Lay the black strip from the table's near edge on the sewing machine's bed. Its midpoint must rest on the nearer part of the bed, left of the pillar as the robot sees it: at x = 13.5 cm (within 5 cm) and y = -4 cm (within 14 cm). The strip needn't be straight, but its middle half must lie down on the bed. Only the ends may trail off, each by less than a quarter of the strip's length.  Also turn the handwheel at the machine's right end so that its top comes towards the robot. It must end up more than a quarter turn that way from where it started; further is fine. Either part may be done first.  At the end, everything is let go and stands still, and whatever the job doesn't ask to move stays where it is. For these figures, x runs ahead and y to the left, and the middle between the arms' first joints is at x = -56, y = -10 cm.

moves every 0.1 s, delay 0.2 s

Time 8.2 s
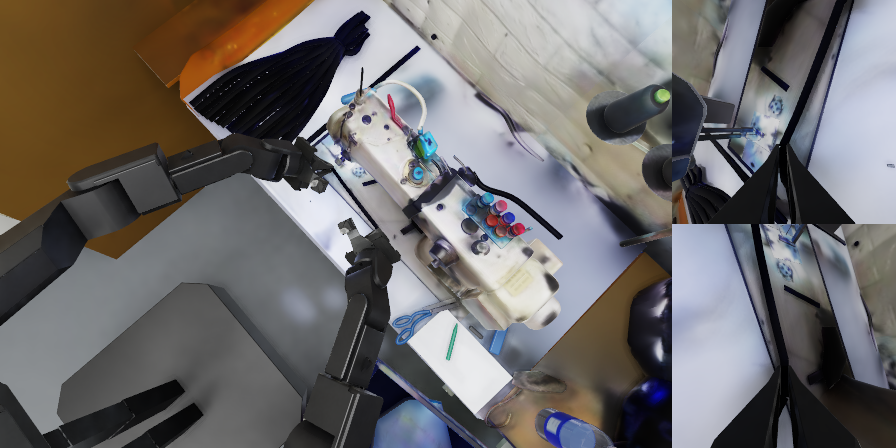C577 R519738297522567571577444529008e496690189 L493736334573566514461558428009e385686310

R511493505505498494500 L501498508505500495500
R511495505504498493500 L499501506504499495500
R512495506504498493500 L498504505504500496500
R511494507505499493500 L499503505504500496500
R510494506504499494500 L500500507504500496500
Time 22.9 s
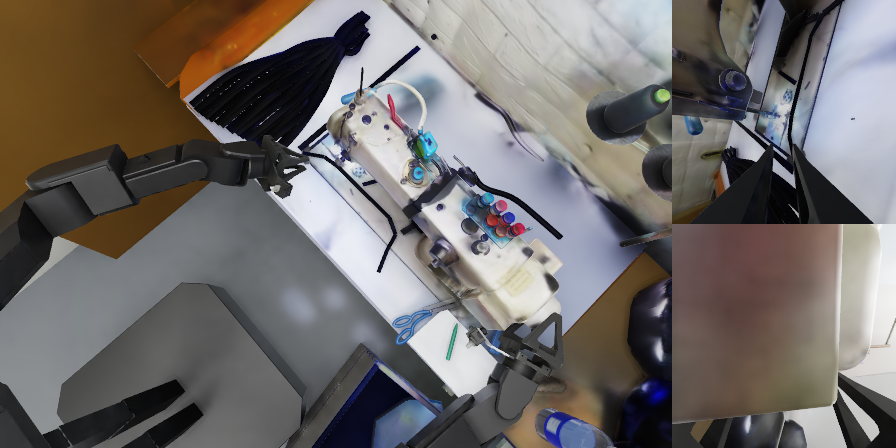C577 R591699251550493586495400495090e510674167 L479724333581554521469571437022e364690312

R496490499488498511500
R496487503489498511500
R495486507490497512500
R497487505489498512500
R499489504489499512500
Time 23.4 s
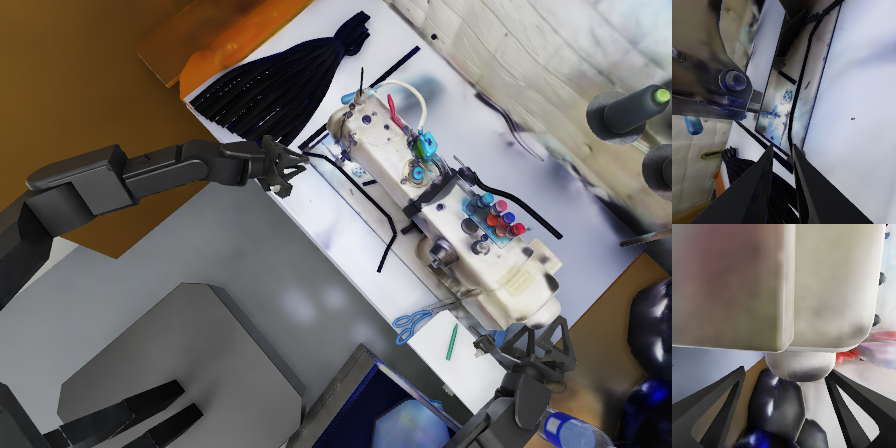C577 R591701247548525584521404517091e512666158 L479724333581554521469571437022e364690312

R501489502489499512500
R502492502489499512500
R504496502488501512500
R502502505489501511500
R502502506491501509500
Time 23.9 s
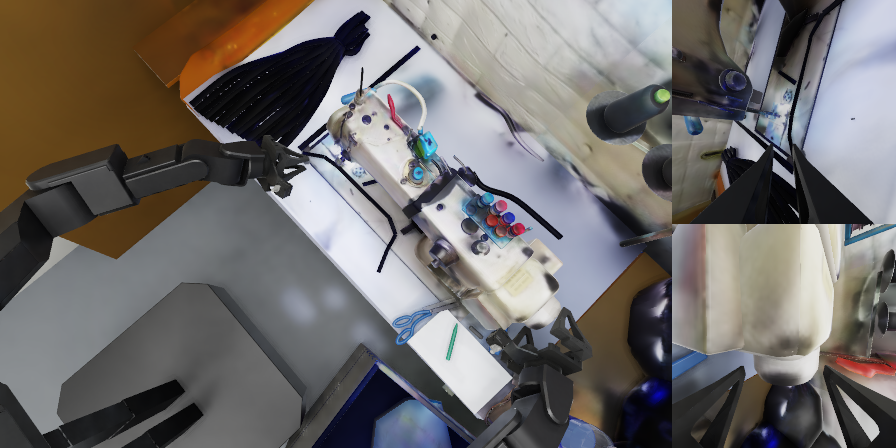C577 R590698248536553577542417537091e516654163 L479724333581554521469571437022e364690312

R503503503492501508500
R504503500493501507500
R504502498496502503470
R504501497498502500470
R502501497499501500482
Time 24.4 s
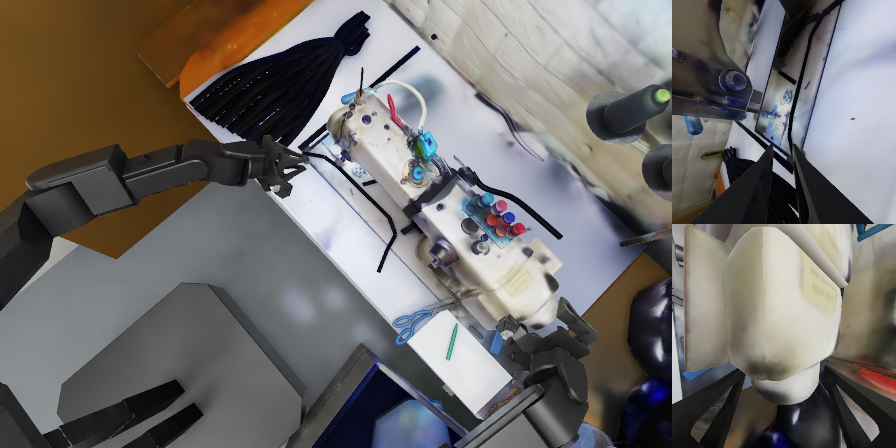C577 R589698252527567569553430548078e516645176 L479724333581554521469571437022e364690312

R502500498500501500492
R501501498500501500492
R501501498499500500492
R502500498501500499490
R502501498502501497490
R502500498504501495490
R503500496506501493490
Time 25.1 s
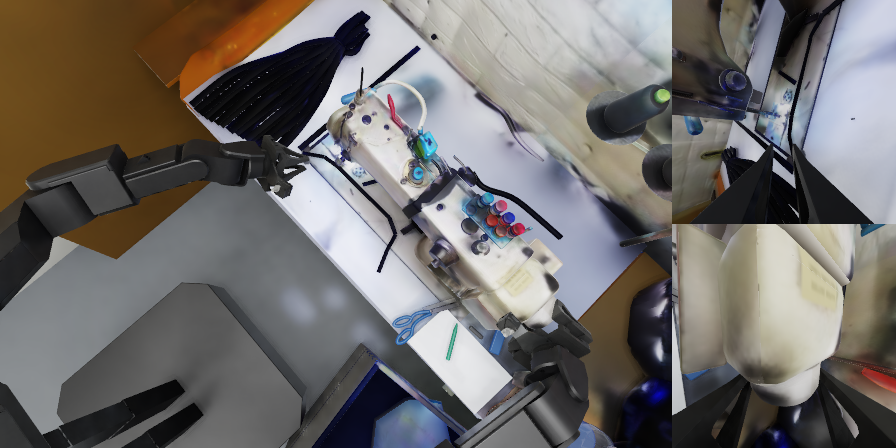C577 R589699251527567569553430548069e516645177 L479724333581554521469571437022e364690312

R501499498507500491490
R502499498508500490490
R501499498509500489490
R501499498510501489490
R501499498510501488490
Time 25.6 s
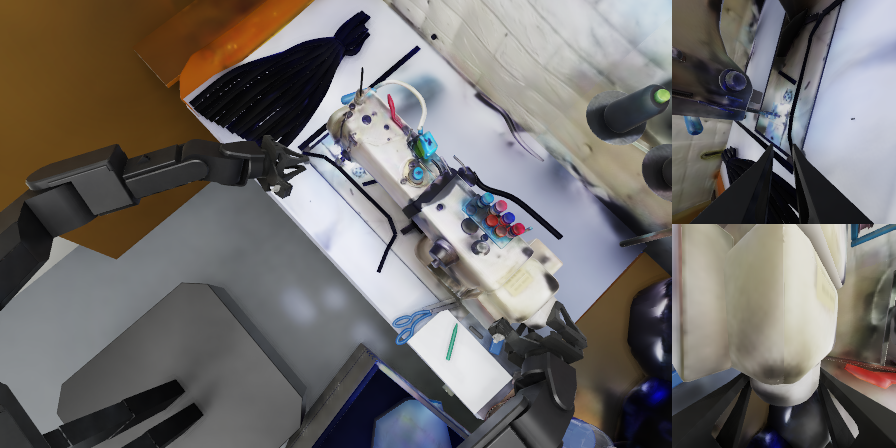C577 R589698252534555576543419539069e516652167 L479724333581554521469571437022e364690312

R501499498511501488490
R501499498512501487490
R501499498512501487490
R501499498511501487490
R502499498512501487490
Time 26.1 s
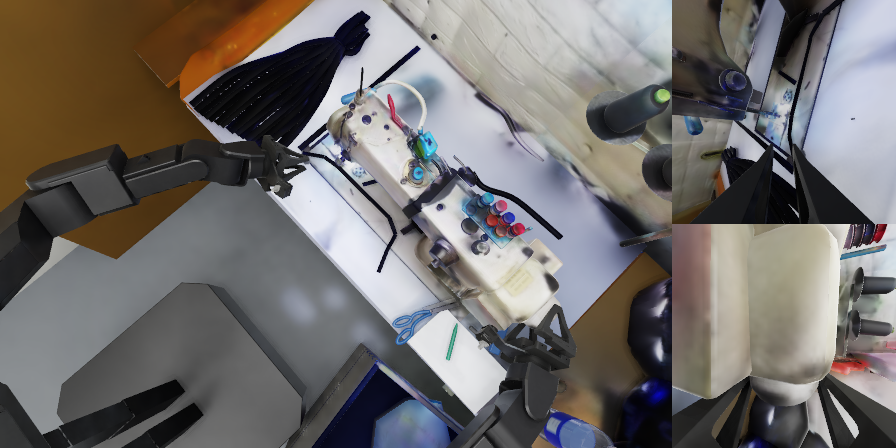C577 R589698252544529585523405521069e514663160 L479724333581554521469571437022e364690312

R502501498511500488490
R502502497510500489490
R502502497509501490490
R503501497509501491490
R502502498507501493490
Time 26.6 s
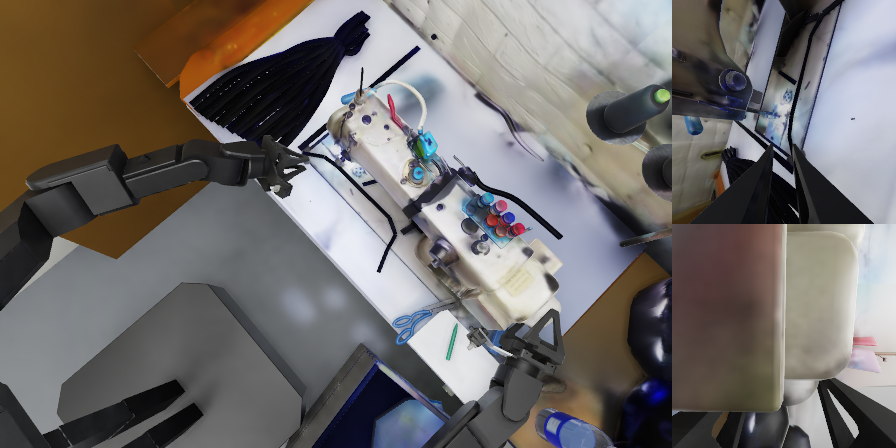C577 R590697252548501588501400501069e511671163 L479724333581554521469571437022e364690312

R503502497505501495490
R503501498503501498531
R503502497501501500531
R502502498500501501523
hold
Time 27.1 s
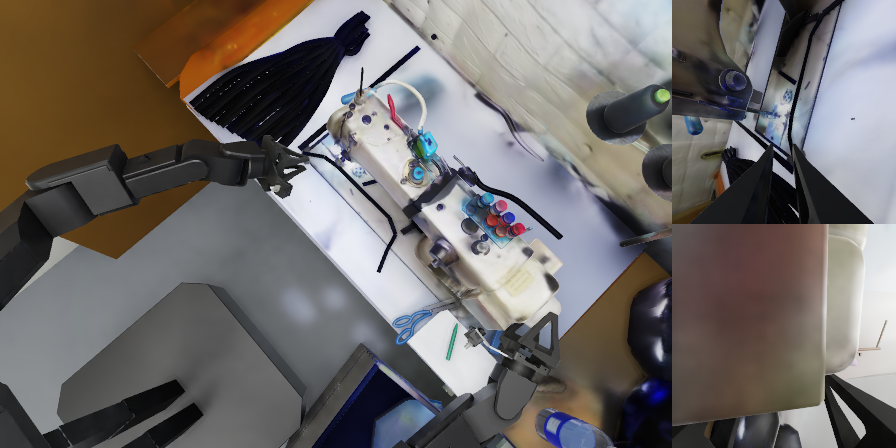C577 R590698251548488587490401492086e509675169 L479724333581554521469571437022e364690312

hold
R499498501
hold
R494500488
R490502476
R486504471
